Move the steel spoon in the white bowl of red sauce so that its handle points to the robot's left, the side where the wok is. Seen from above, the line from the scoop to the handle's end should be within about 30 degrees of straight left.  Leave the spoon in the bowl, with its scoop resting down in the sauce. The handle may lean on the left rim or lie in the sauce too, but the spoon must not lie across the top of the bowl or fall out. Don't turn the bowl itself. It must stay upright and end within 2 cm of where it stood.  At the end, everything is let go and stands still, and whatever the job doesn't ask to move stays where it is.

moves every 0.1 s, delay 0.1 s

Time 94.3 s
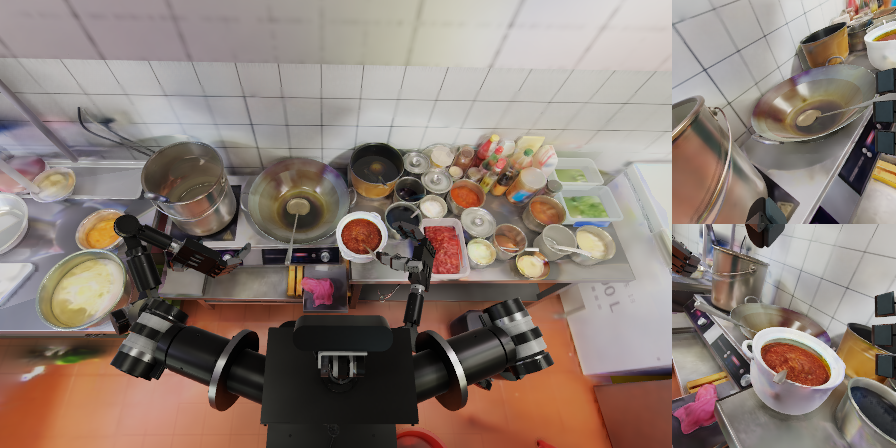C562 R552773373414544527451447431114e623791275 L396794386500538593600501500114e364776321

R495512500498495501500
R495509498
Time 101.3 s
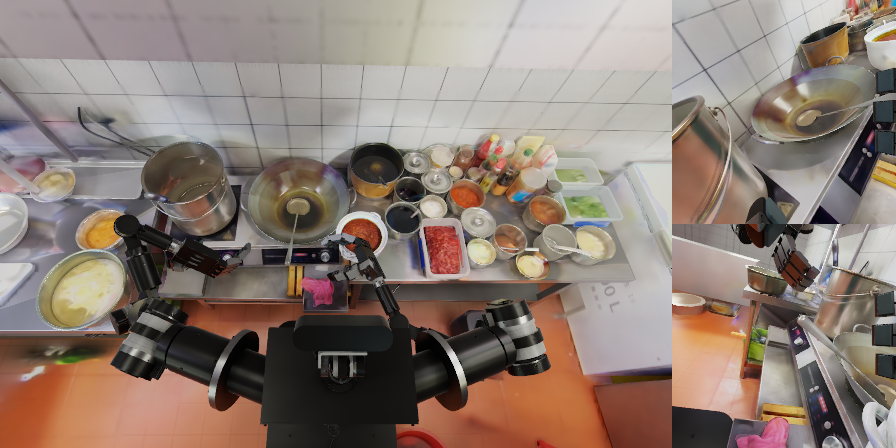C562 R506791365416543466506445416114e624792292 L396794386500538593600501500114e364776321

R498500512500496500500
R499499511500496500500
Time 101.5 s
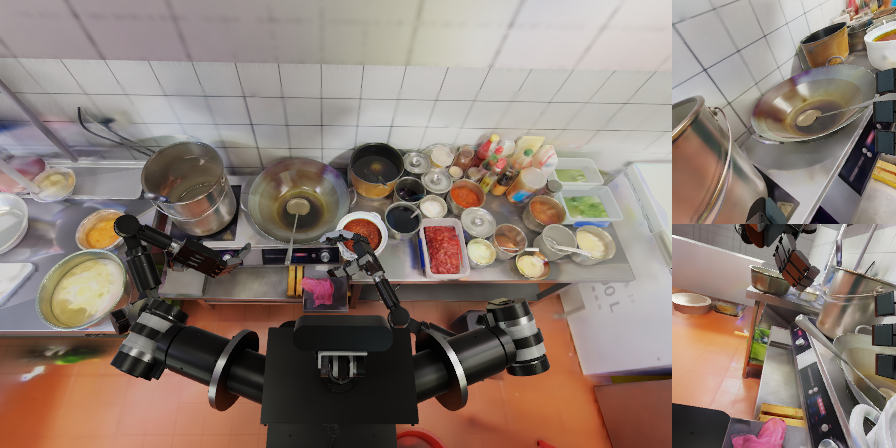C562 R505791368417543464508445417114e624792296 L396794386500538593600501500114e364776321

R500499513500496500500
R501500514500496500500
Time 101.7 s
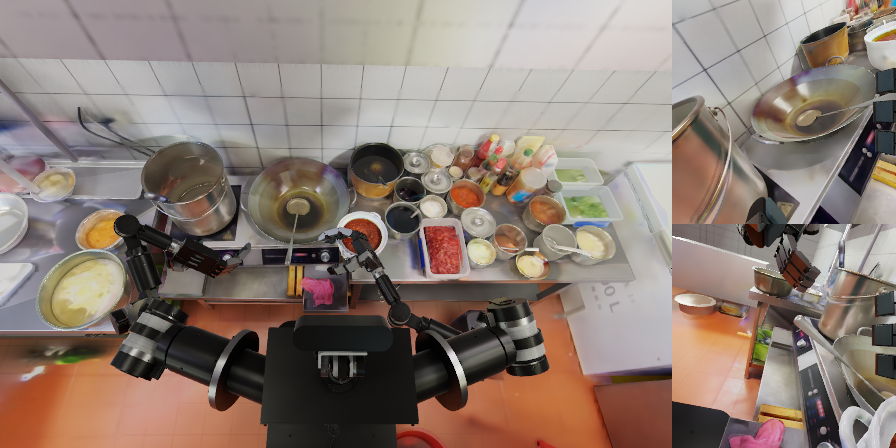C562 R505791371419543461511445417114e625792299 L396794386500538593600501500114e364776321

R501500514501496500500
R501493503
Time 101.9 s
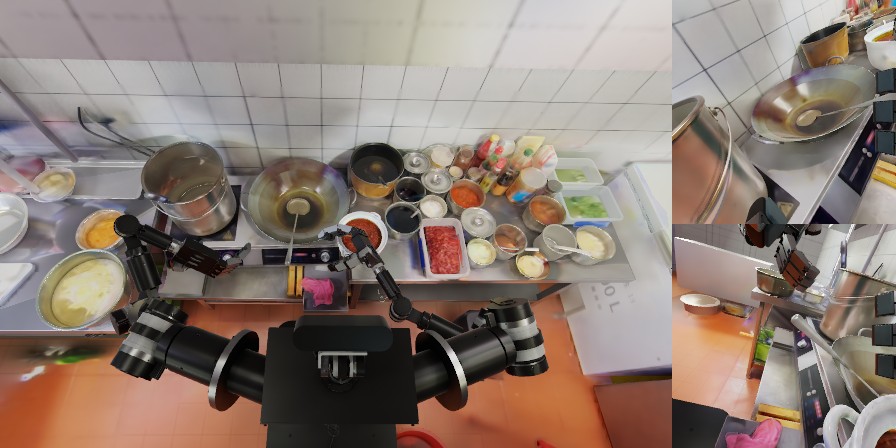C562 R505791374420543459513446417114e626791301 L396794386500538593600501500114e364776321

R502487493
R506475482
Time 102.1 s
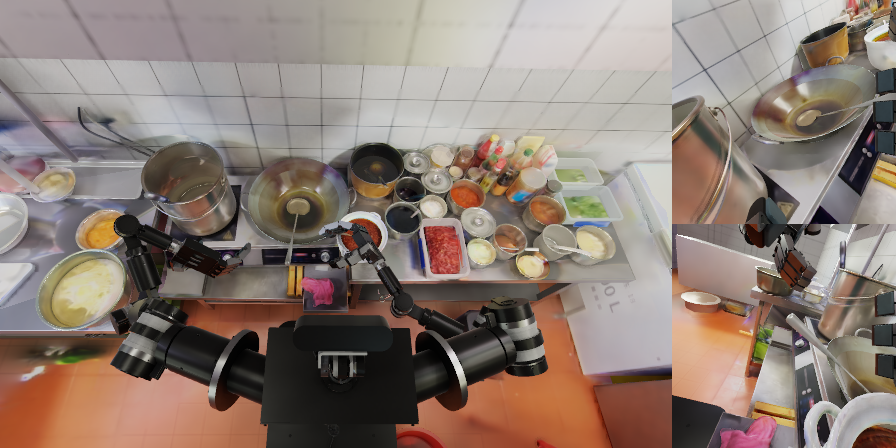C562 R506788373420544459513447416114e627791301 L396794386500538593600501500114e364776321

R511466476
R514463471
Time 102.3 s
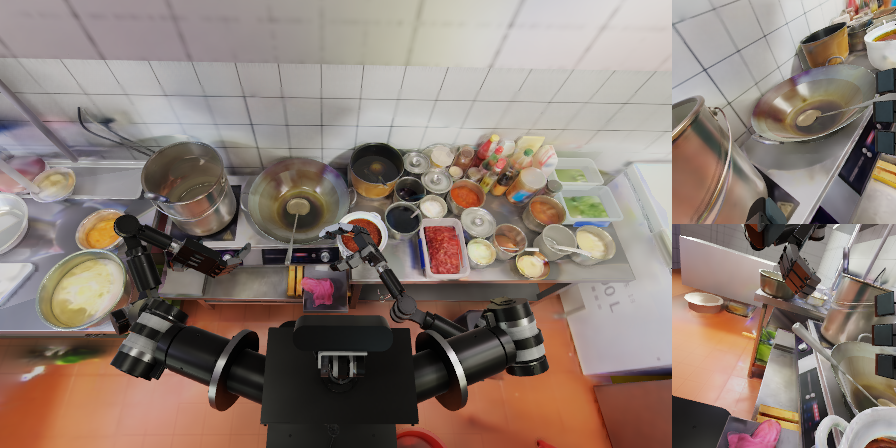C562 R508781367420545459513447416114e628792297 L396794386500538593600501500114e364776321

R515464468
R514470470
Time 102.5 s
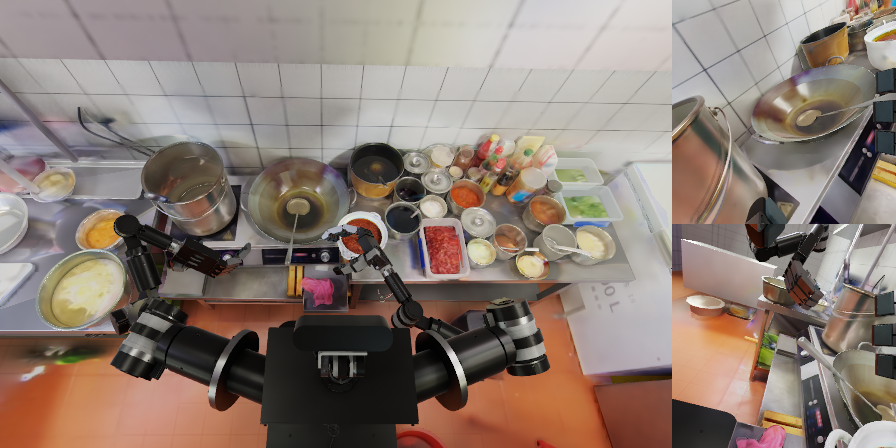C562 R511772360420544459513447416114e629792294 L396794386500538593600501500114e364776321

R513475472
R507486484
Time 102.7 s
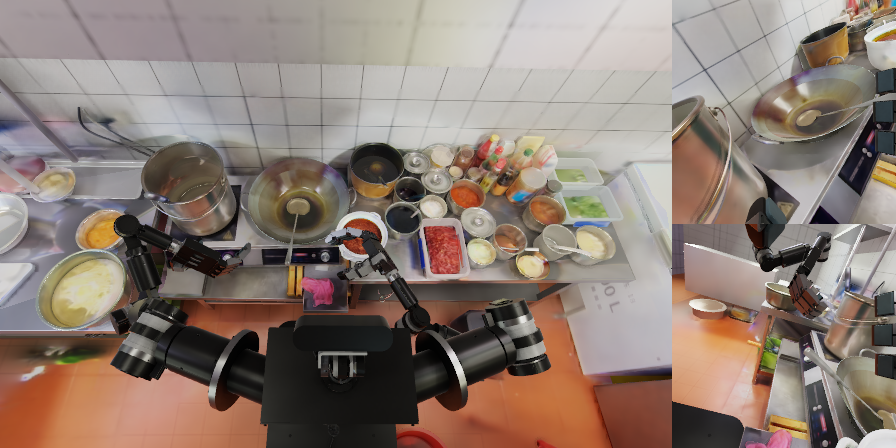C562 R514766354420544459514447417114e631791291 L396794386500538593600501500114e364776321

R502497496
hold
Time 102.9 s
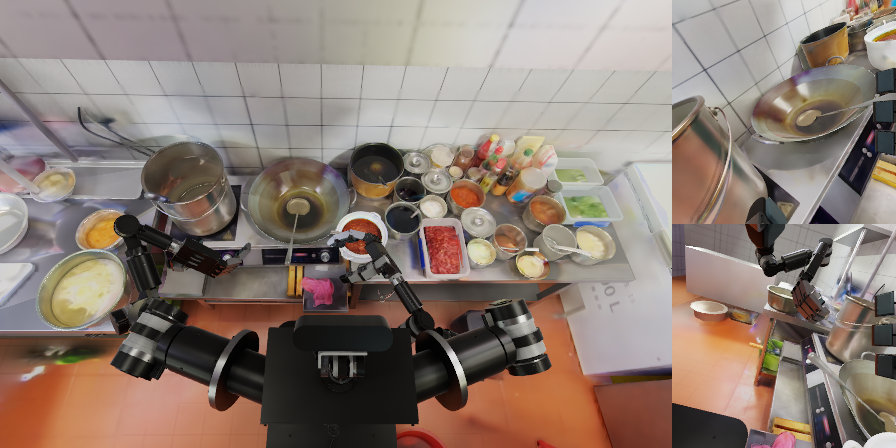C562 R515766353420543459514446417114e631791290 L396794386500538593600501500114e364776321

hold
hold
